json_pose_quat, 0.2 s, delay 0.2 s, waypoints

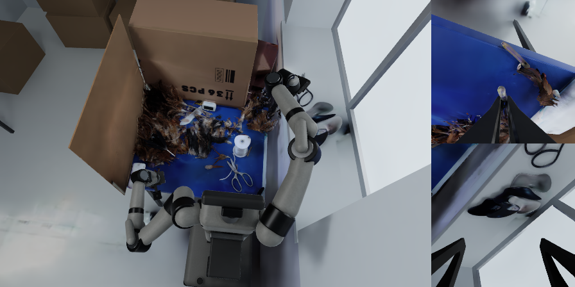R 512 -263 520, 12 -38 -92, 70 -63 35, 89. L 250 389 46, 22 9 -97, -29 96 2, 8. Camera -194 48 1392, 46 2 -89, 7 -100 1
{"right": {"position": [0.512, -0.263, 0.520], "rotation": [0.200, 0.902, 0.382, -0.020], "gripper": 0.089}, "left": {"position": [0.250, 0.389, 0.046], "rotation": [0.114, -0.147, 0.982, 0.026], "gripper": 0.008}}

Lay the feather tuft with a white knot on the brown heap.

{"right": {"rotation": [0.201, 0.902, 0.382, -0.019]}, "left": {"position": [0.320, 0.413, 0.089], "rotation": [0.128, -0.213, 0.968, 0.037], "gripper": 0.000}}
